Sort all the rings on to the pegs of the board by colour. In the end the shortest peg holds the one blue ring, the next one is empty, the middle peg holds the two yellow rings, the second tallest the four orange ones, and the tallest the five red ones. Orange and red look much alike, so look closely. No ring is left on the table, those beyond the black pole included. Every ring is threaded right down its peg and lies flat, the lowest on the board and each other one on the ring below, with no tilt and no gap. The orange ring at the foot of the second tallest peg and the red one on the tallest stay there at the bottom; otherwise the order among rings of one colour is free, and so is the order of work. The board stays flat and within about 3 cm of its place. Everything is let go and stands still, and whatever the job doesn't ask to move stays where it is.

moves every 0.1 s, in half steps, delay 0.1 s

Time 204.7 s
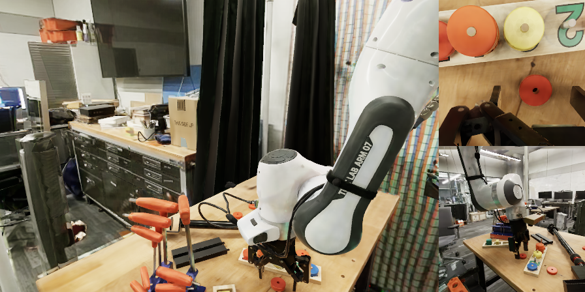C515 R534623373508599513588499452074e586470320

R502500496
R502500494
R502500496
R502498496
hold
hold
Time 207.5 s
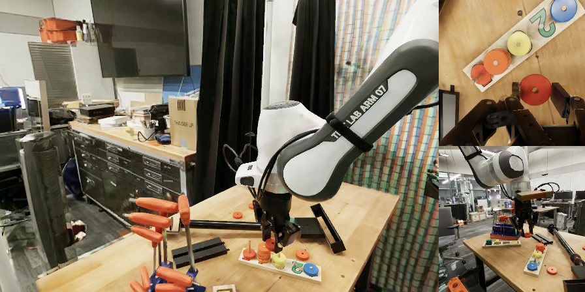C515 R530599380503599514542511410035e599468305

R453510564493604513490
R446518568493602513490
R446526566493588511490
R447532564493572509490
R456540549493550507490
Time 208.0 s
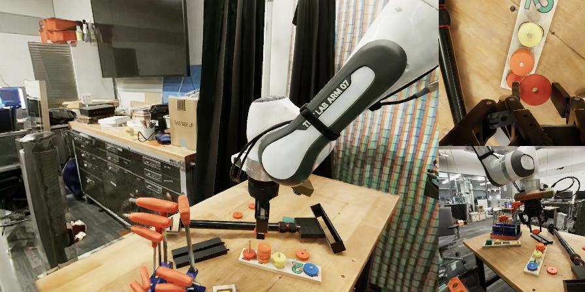C515 R524598390502599513481513403035e593468312

R463546537494534505490
R474546526494518504490
R480542518494510502490
R485534515496506502490
R485528513
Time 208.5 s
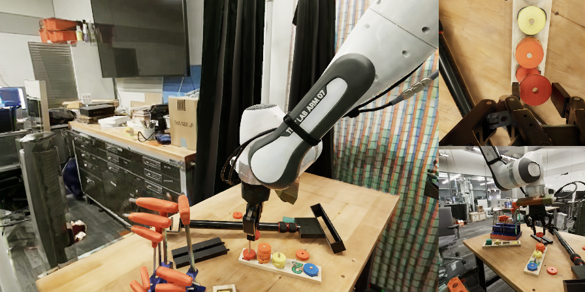C515 R521603394501599511464511407035e588470319

R487522511
R487518511
R489516509
R489516509
R489516509
R489516509
R489514509
